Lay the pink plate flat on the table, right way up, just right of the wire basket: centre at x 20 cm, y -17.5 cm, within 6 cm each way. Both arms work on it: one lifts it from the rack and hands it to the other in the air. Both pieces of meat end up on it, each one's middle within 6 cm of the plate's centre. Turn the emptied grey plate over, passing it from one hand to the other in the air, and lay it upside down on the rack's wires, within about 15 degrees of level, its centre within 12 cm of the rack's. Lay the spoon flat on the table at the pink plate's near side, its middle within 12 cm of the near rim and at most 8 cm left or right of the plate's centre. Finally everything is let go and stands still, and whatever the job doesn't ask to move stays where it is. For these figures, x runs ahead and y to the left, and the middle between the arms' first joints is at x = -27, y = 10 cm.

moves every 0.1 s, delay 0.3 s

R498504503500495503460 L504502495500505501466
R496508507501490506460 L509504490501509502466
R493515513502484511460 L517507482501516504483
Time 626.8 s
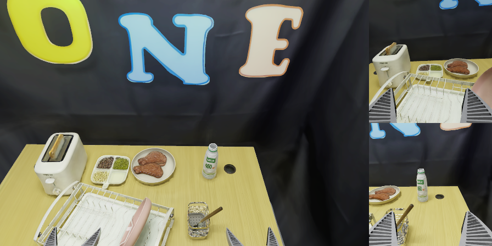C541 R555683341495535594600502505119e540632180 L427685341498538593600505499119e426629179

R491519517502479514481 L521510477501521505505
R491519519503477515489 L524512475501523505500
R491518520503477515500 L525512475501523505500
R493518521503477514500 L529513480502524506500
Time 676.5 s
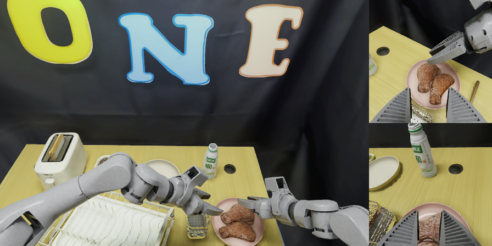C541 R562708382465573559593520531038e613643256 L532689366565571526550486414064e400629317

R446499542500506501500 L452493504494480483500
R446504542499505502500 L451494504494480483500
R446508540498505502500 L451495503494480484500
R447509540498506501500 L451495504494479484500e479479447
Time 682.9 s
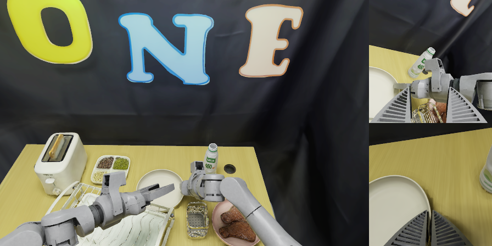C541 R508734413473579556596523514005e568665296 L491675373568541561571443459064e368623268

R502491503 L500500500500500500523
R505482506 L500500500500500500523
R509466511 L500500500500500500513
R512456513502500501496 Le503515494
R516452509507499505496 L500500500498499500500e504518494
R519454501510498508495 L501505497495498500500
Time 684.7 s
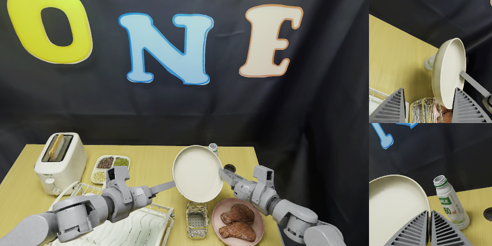C541 R543691403449534579583544534005e602658252 L490677373553559561578438493086e373634275

R501497502 L502496499
R502497502 L502499499
R501498502
R501499501
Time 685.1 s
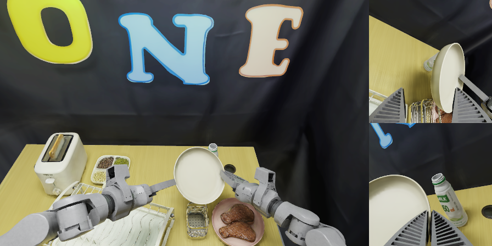C541 R544692402449534579583544534005e603658251 L490676373553559561578438493086e372632276

hold
hold
hold
L503504505
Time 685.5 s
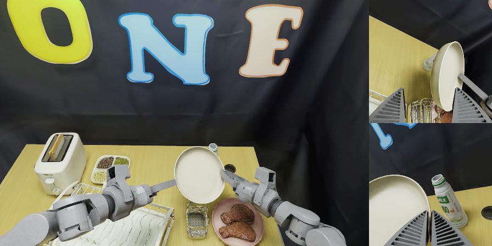C541 R544691402449534579583544534005e603658251 L490676373553559561578438492086e373633277

L507508509501500500500
L513513518502501499500
L518517522e513514519
L519518525502501499500e515514521
L518513529504500498500
L519515527503500498500
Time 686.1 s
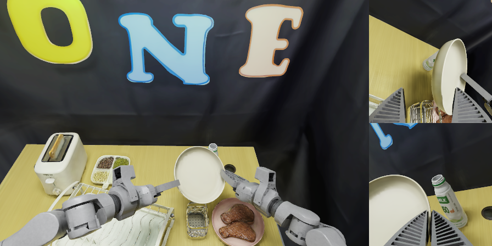C541 R544691402449533579583544534005e603658251 L494682377554559560578438491086e376637280

L520518524
L516512519
L511506513502501499500
L505502507
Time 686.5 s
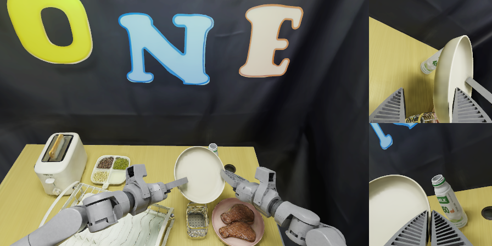C541 R544691402449533579583544534005e603658251 L502690386555556562577437489086e382644287

L501501502
hold
hold
L500499501500500500460
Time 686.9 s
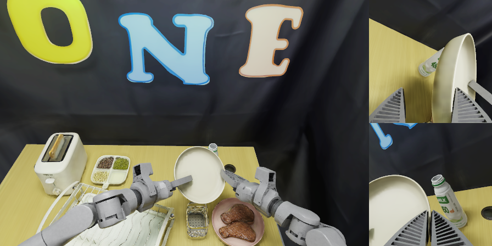C541 R545691402449534579583544534005e603658251 L505692390556555562576437487086e386647290

L500499501500500500460
L500500501500500500460
L499501500500499500460
L499501500500499500466
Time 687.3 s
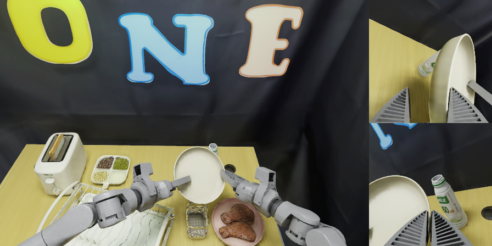C541 R544691402449533579583544534005e603658251 L505692390556555562576437487056e386647290

L498502501500499500473
L498501501500500500473
L498501501500500500473
L498501501
